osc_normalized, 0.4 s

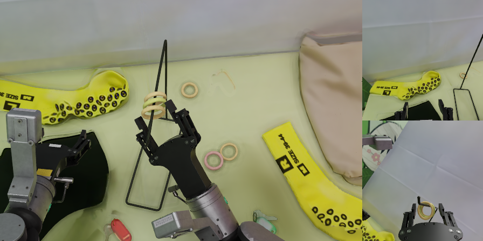R 443 39 279, 84 43 35, 22 -84 51, 52. L 464 218 164, 80 -12 -59, -16 -99 -1, 70. Camera 172 21 983, 35 -3 -94, -8 -100 0

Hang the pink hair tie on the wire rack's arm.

[-0.036, -0.042, -0.054, -0.041, 0.086, 0.043, -0.47, 0.000, 0.000, 0.000, 0.000, 0.000, 0.000, -1.00]
